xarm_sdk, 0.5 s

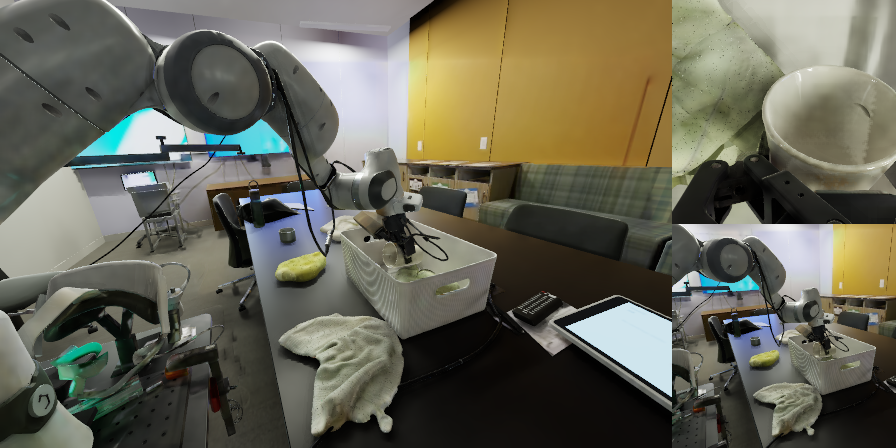R 765 243 103, 27 6 -96, 7 99 8, 77. Camera 309 -341 445, 36 88 -30, 92 -39 -5
arm.set_servo_cartesian([764.5, 243.5, 103.4, 175.1, 15.4, 174.7])
arm.set_gripper_position(734)

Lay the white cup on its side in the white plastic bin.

arm.set_servo_cartesian([769.2, 238.9, 53.4, 175.7, 16.8, 174.3])
arm.set_gripper_position(350)
